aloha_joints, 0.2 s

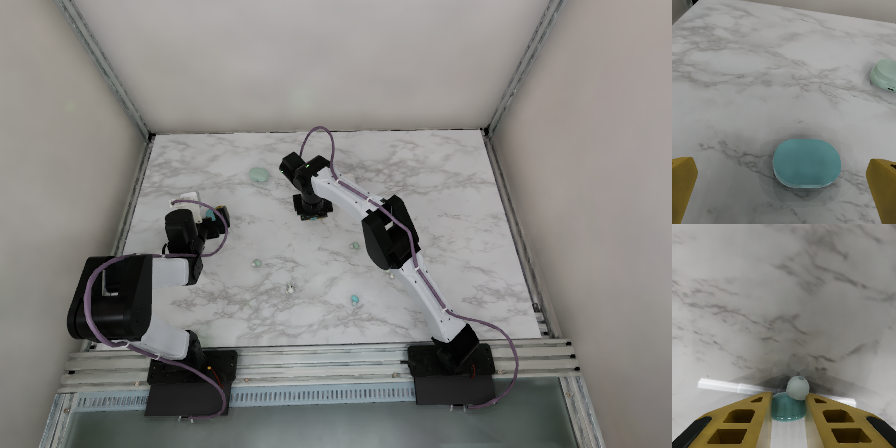R joints 41 147 131 -67 4 30, 408 25 14, 13 3 -99, 16 -99 -1, 20. L joints 2 89 23 40 -6 -7, 387 326 78, 89 11 -45, 16 -99 7, 94. Camera -147 -17 938, 50 -2 -87, -3 -100 1
[0.030, 1.555, 0.395, 0.699, -0.106, -0.115, 1.00, 0.714, 2.568, 2.292, -1.174, 0.066, 0.523, 0.21]

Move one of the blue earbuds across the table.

[0.030, 1.555, 0.395, 0.699, -0.106, -0.115, 1.00, 0.718, 2.580, 2.310, -1.202, 0.068, 0.526, 0.15]
